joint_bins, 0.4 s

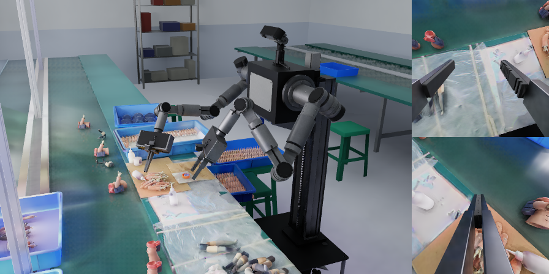R joints 154 -110 -73 -37 4 69 -44, 635 -12 120, 44 49 -75, 73 -68 -2, 0. L joints -128 -74 123 -123 -26 112 -32, 517 313 229, 52 -15 -84, -25 -97 1, 62. Camera 943 1614 869, -32 -88 -34, -94 34 0

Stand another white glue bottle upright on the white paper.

127 129 128 124 127 129 128 0 128 128 128 128 128 128 128 169
